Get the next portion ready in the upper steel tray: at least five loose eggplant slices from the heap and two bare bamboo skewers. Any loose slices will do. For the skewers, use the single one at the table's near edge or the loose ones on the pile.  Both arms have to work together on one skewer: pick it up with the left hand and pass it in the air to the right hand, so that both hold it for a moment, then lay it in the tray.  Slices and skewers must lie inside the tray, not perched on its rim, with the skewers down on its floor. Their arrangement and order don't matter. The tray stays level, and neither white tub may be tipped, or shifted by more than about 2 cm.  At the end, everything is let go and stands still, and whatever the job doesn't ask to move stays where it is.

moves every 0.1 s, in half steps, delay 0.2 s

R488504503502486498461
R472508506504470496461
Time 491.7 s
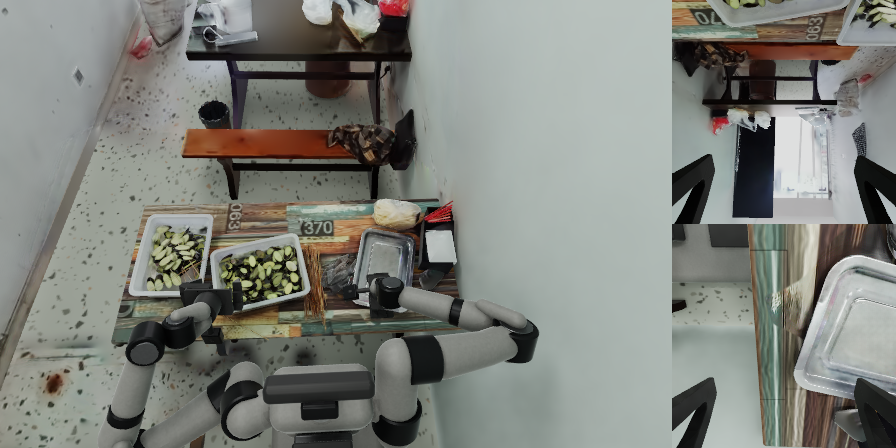C559 R536784350499600498494502600089e595697303 L433717341498563578400499498089e398731248

R454514507506454494475
R443514515508444494495
R439516515508438492500e464490542
R439516515510436493500e462486544
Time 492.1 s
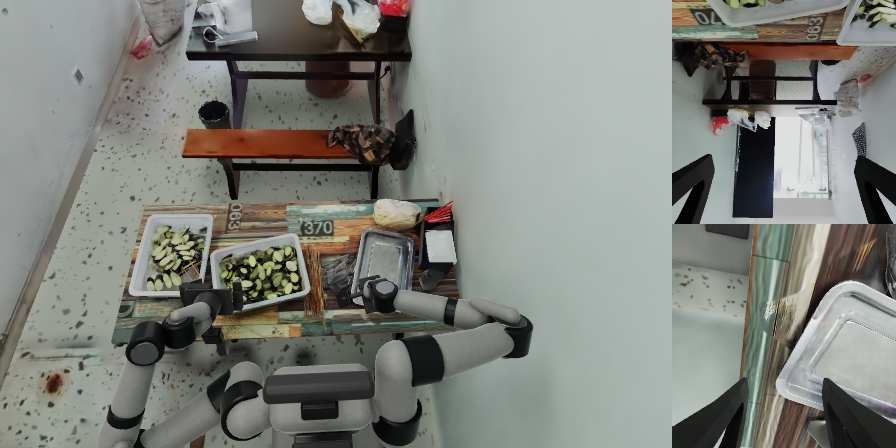C559 R530787350502600502471499596048e592697306 L433717341498563578400499498090e398731248

R439510523512436493500
R436510527514436493500
R439518515511436491500
R439520509509436490500
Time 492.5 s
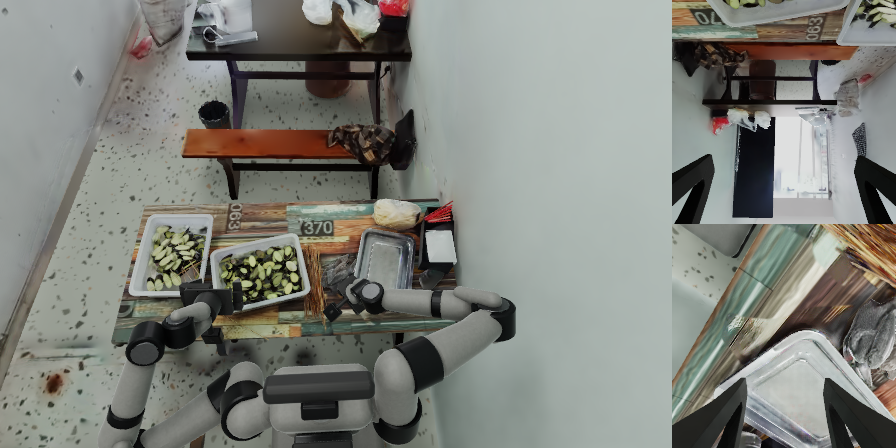C559 R518790354504599510432495574049e586697314 L433717341498563578400499498090e398731248

R441516515511438491500
R443518513511438491500
R441518513509438490500
R441516513510440493500
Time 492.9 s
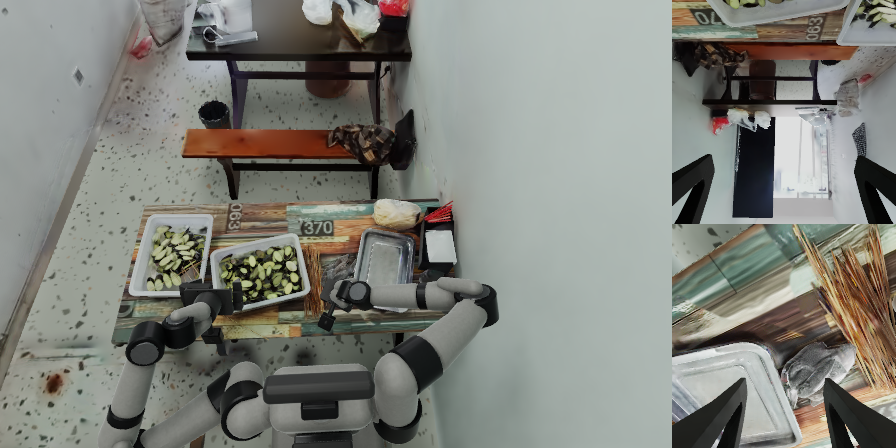C559 R505794356503598519407496536049e579698321 L433717341498563578400499498090e398731248

R451512513508454494500
R466510506506466496500
R484506505504482498500
R494502502502494498500
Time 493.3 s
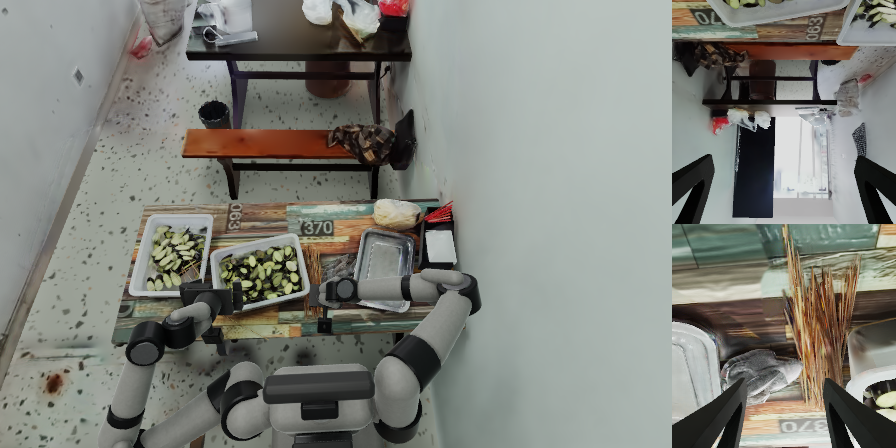C559 R495797358499597524400499501049e571700327 L433717341498563578400499498090e398731248

hold
R502502504
R504502504
R504502504
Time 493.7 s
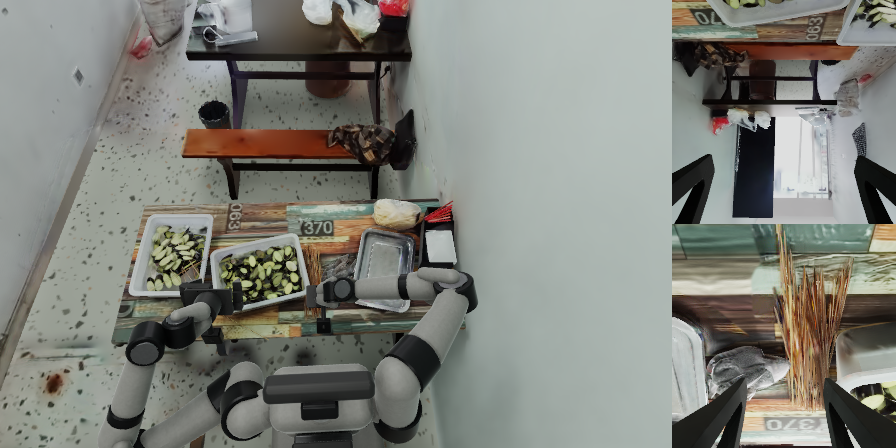C559 R494797358498597525400499496049e570700328 L433717341498563578400499498090e398731248

hold
hold
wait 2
R498530504506498500462
R496558508514496501462
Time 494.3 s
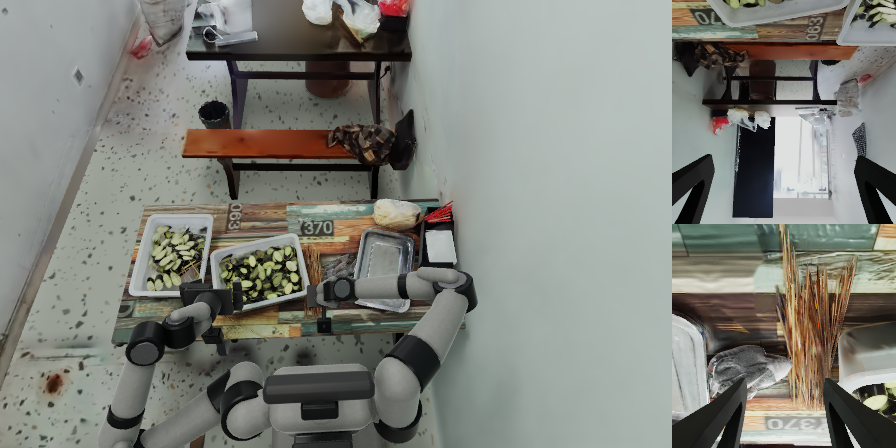C559 R494797358499597526400500496049e569701328 L433717341498563578400499498090e398731248

R490590505518496503475
R486606503520496505500
R484590501518496505500
R484568495512496505500
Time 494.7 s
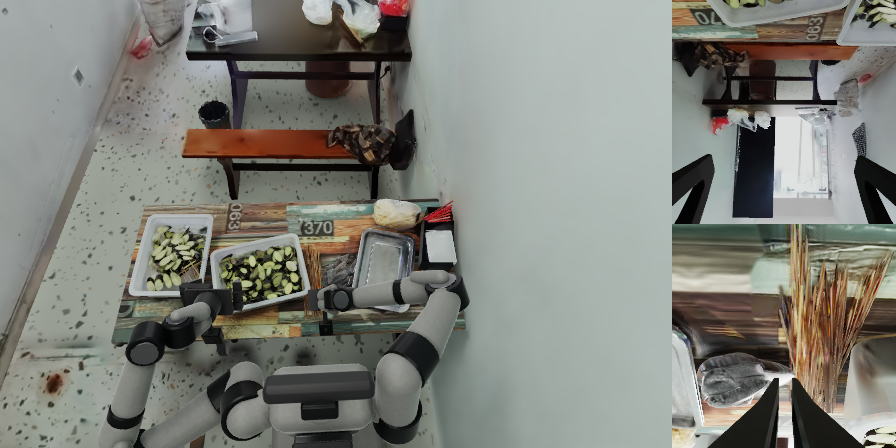C559 R494809362499593538400502493009e567707330 L433717341498563578400499498090e398731248

R484532497506498504500
R490510497
R494502498
R496502500
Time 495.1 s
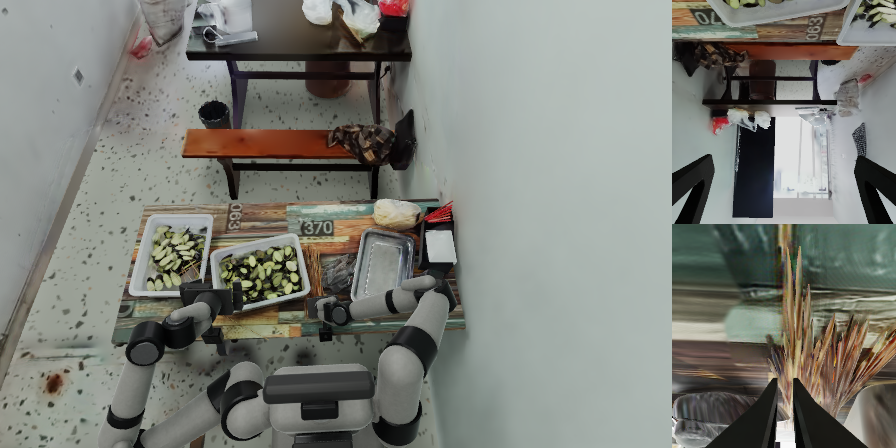C559 R493821362497589545400501491009e563717331 L433717341498563578400499498090e398731248

R496502500
R496500498
hold
hold
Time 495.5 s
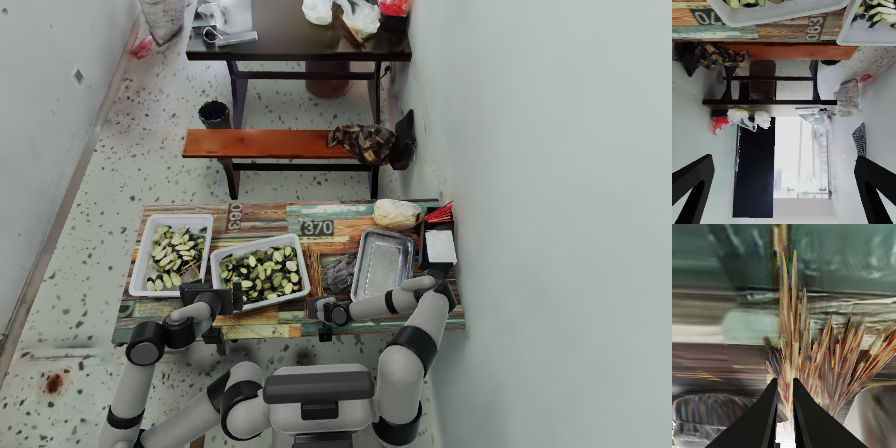C559 R493821362497589545400501491009e563717331 L433717341498563578400499498090e398731248

R494502498500502502500
R490502499
R492502500
R498504504
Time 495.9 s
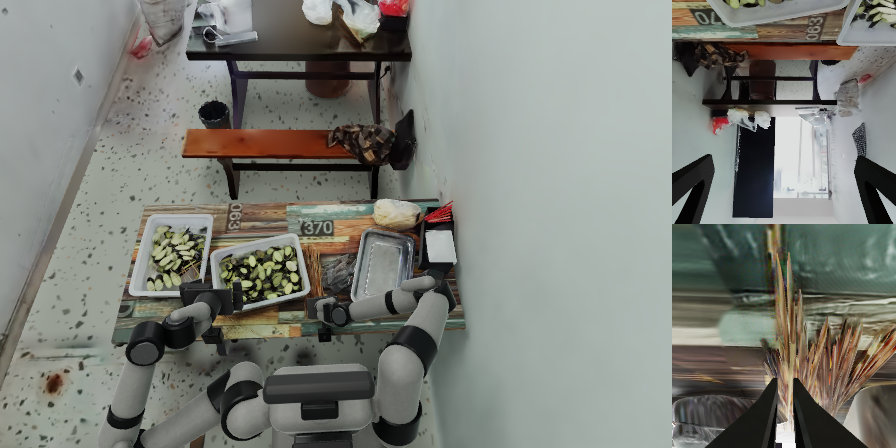C559 R492821362496589545400500491009e563718331 L433717341498563578400499498090e398731248

R504506504
R502506502
R500506502
R500508502
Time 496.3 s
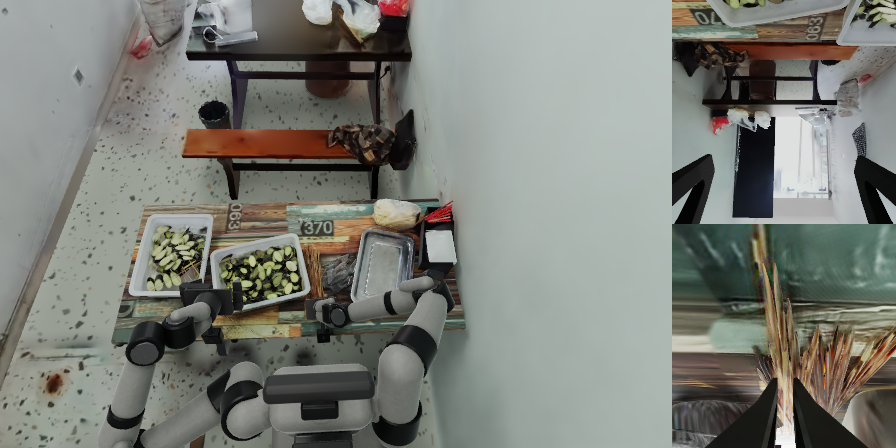C559 R491822362496589545400500492009e562719331 L433717341498563578400499498090e398731248

R500508502
R500506502
R500506502
R500500500
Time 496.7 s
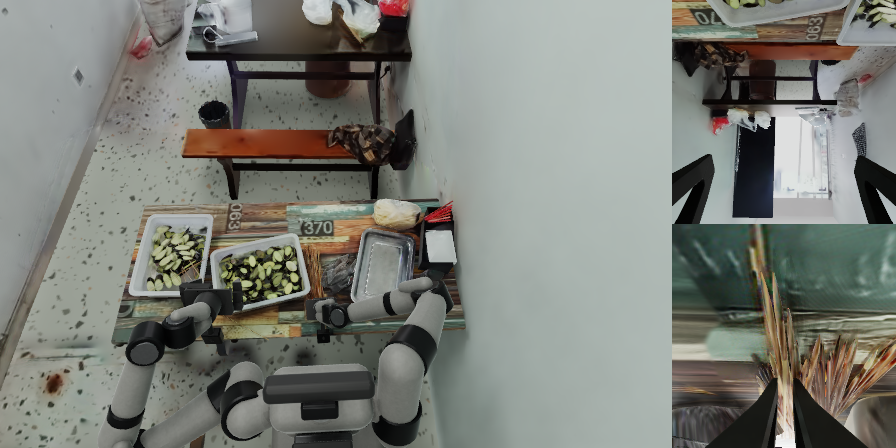C559 R491823362496589545400500492009e562720331 L433717341498563578400499498090e398731248

R500500500
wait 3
R500502500
R500502500500500500490
R500502500500500500490
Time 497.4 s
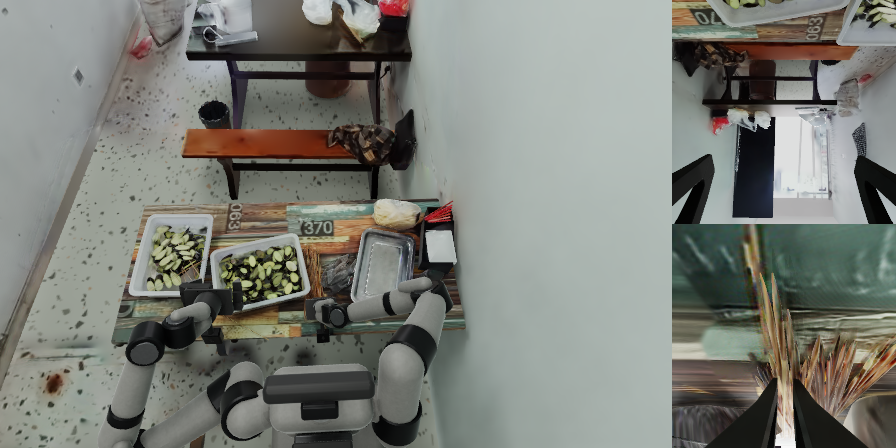C559 R491823362496589545400500491010e561720331 L433717341498563578400499498090e398731248

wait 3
R502492500
R502484500
R500484502
R500488502
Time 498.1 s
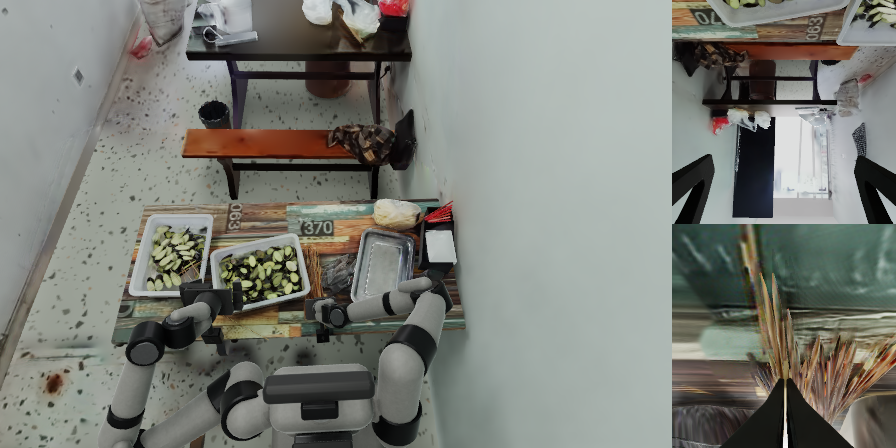C559 R491823362496589545400499491001e561720331 L433717341498563578400499498090e398731248

R502492504
R500492502
R500492502
R500492502
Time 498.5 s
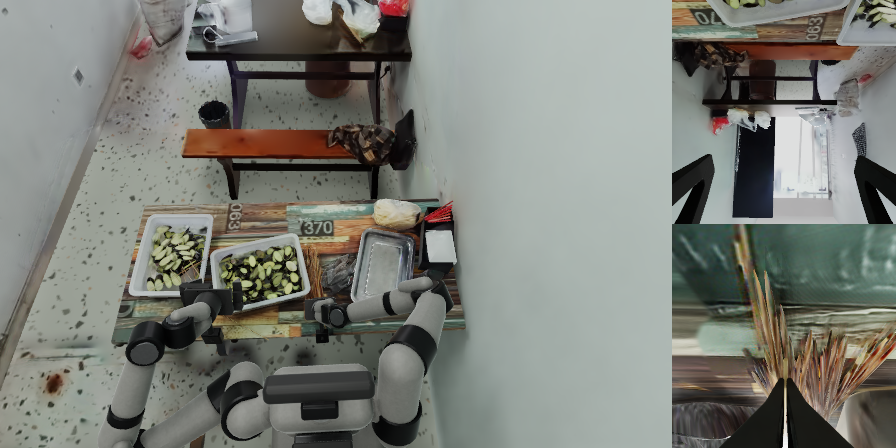C559 R490822362495589545400499491001e562720331 L433717341498563578400499498090e398731248

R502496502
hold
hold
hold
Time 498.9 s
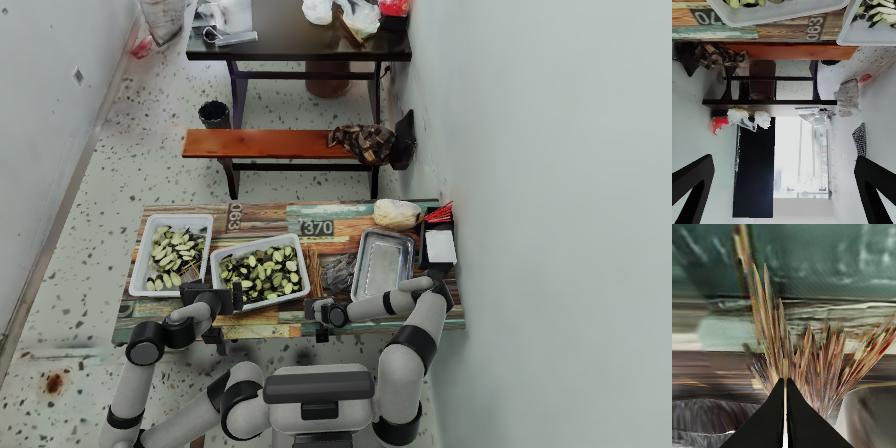C559 R490822362495589545400499491001e562718331 L433717341498563578400499498090e398731248

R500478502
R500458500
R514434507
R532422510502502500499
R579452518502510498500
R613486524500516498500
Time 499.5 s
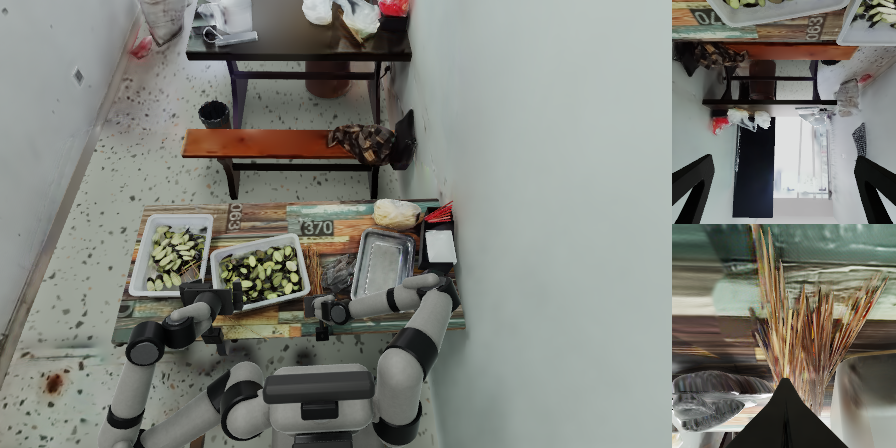C559 R491812361494589545400498491000e565712330 L433717341498563578400499498090e398731248

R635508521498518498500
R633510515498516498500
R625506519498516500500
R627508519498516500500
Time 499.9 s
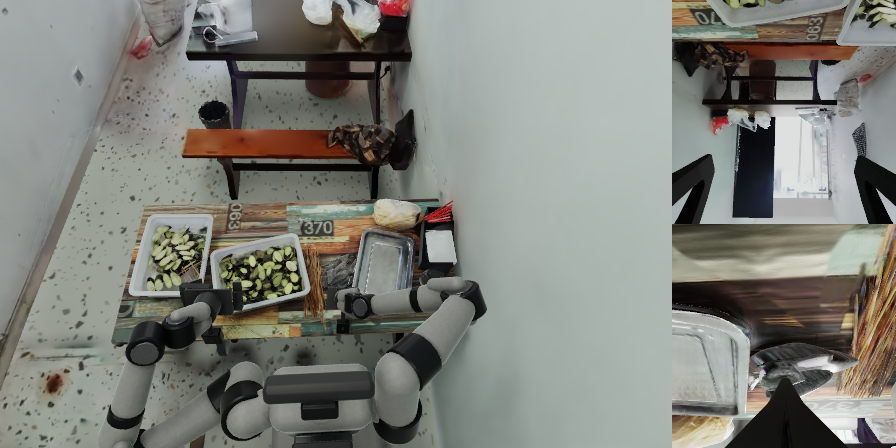C559 R513808366500589545400499502000e576703323 L433717341498563578400499498090e398731248

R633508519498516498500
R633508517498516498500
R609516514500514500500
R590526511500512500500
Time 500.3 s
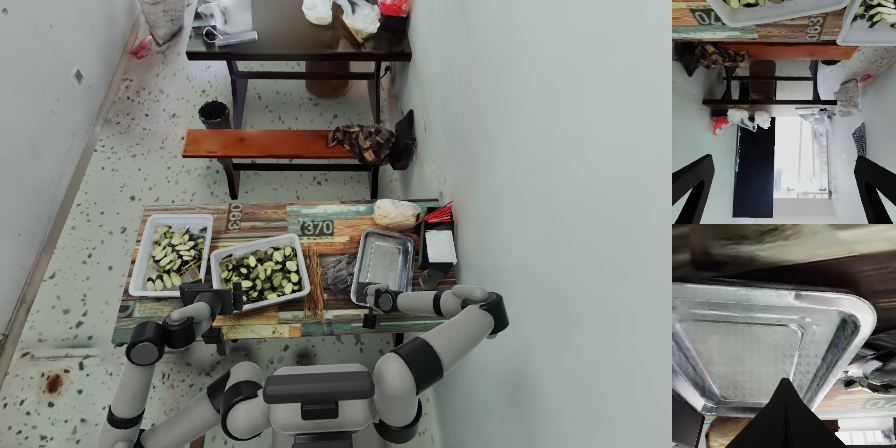C559 R537809370505590544401500513000e583697315 L433717341498563578400499498090e398731248

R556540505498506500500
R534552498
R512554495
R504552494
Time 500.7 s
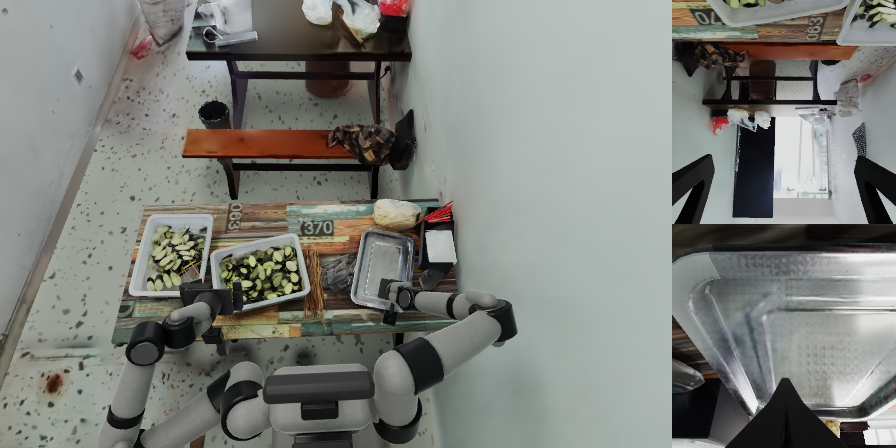C559 R555813373511589544402501521000e586698312 L433717341498563578400499498090e398731248

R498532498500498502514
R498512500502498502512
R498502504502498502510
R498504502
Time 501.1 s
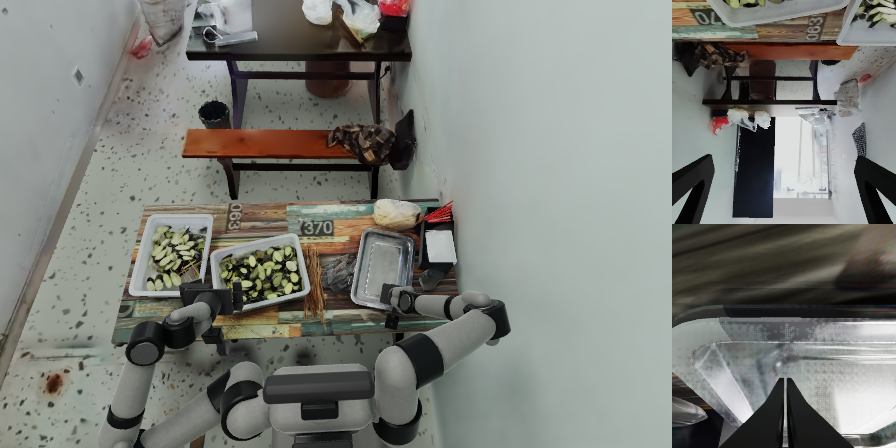C559 R556821372510590542402501521006e586702314 L433717341498563578400499498090e398731248

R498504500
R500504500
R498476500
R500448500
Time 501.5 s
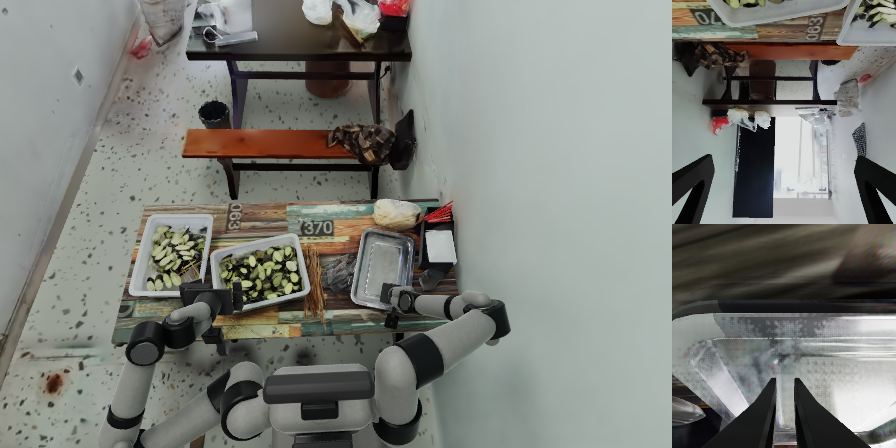C559 R556820373510590543402501521011e586702314 L433717341498563578400499498090e398731248

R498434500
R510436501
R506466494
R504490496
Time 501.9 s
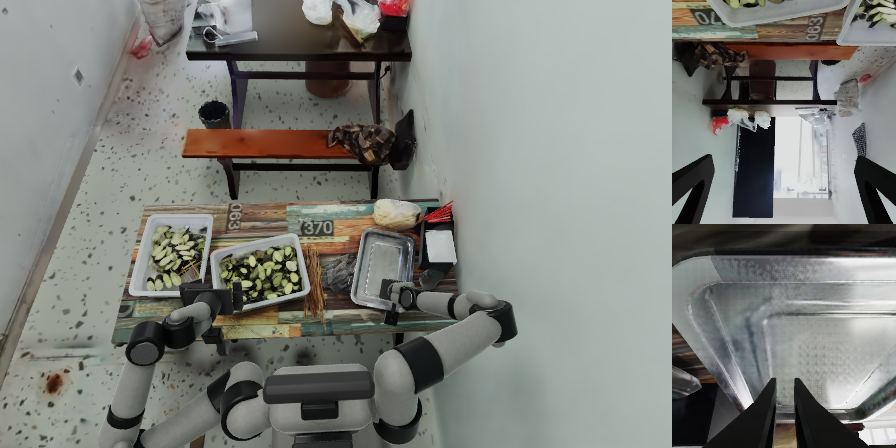C559 R555811373507589544402499519011e587697311 L433717341498563578400499498090e398731248

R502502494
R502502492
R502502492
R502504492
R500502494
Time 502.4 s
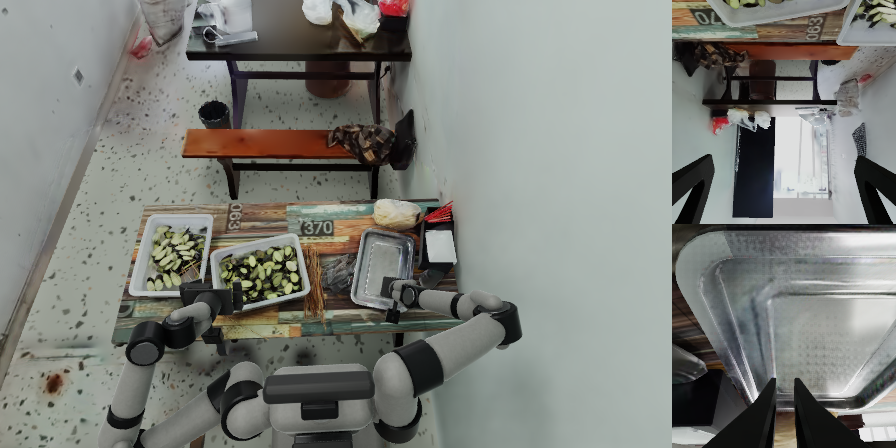C559 R555808374508589544402499519011e587694310 L433717341498563578400499498090e398731248

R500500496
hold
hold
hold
